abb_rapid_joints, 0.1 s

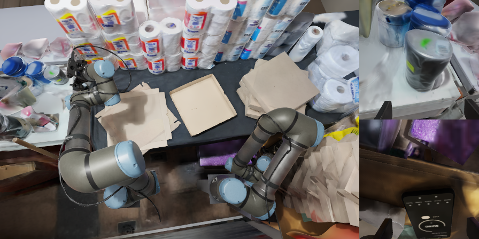R joints -120 -152 -155 66 69 -149, 189 -648 -120, 22 -51 -83, 92 40 0, 88. L joints -73 -101 -107 -25 131 -58, 587 504 293, 24 77 -59, 96 -13 23, 87. Camera 67 0 1205, 29 -4 -96, -4 -100 3
T_ROB_R: MoveAbsJ [-119.6,-152.4,-154.9,66.2,69.1,-148.5], vmax, fine, tool0;
T_ROB_R: g_MoveTo 87.5;
T_ROB_L: MoveAbsJ [-72.7,-101.1,-107.3,-25.4,130.9,-58.3], vmax, fine, tool0;
T_ROB_L: g_MoveTo 86.9;

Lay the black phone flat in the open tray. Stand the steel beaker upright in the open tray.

T_ROB_R: g_MoveTo 87.3;
T_ROB_L: MoveAbsJ [-71.8,-101.4,-106.9,-22.8,132.6,-47.3], vmax, fine, tool0;
T_ROB_L: g_MoveTo 87.2;
